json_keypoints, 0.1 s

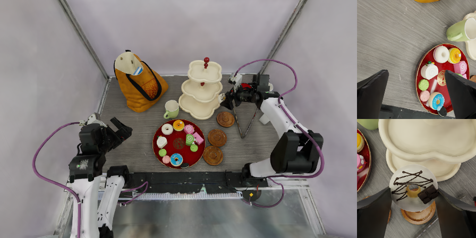R 377 -219 194, 53 67 -53, 79 -61 1, 61. L 175 289 217, 80 1 -60, 36 -81 47, 86. Camera -116 16 854, 50 2 -87, -1 -100 -2
{"right": {"points": [313.3, -299.3, 256.9, 344.6, -194.6, 192.9, 408.4, -244.2, 194.1]}, "left": {"points": [78.9, 288.2, 288.9, 194.2, 246.4, 242.1, 155.9, 332.2, 192.2]}}

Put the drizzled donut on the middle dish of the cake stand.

{"right": {"points": [357.0, -323.2, 254.8, 377.5, -211.9, 201.5, 439.3, -245.8, 201.1]}, "left": {"points": [78.9, 288.2, 289.1, 194.2, 246.4, 242.3, 156.0, 332.2, 192.4]}}
